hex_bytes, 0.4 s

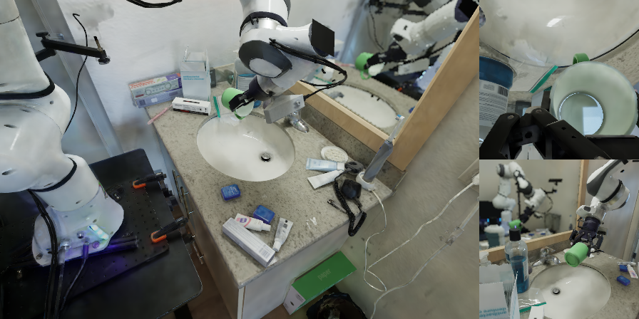R 15 426 672, -43 76 50, -77 -1 -64, 76. Camera 589, 2 71 70, 100 -2 0

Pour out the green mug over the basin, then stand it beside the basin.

7F78027F77FC7367FA953
